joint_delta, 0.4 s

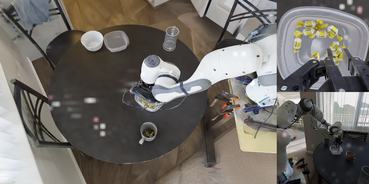R joints 36 48 -34 -97 36 137 100, 675 65 79, 5 -2 -100, 92 -40 6, 24. Camera 680 552 1053, 4 -46 -89, -100 -7 -1

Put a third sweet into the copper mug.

R481547518532520518507501
